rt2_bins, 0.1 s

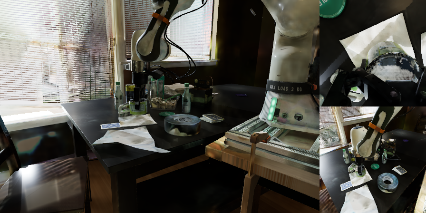R 548 205 73, 4 3 -100, -64 77 0, 84. Camera -184 778 309, 70 -67 -24, -70 -72 0

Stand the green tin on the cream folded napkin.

0 128 128 126 128 128 127 126
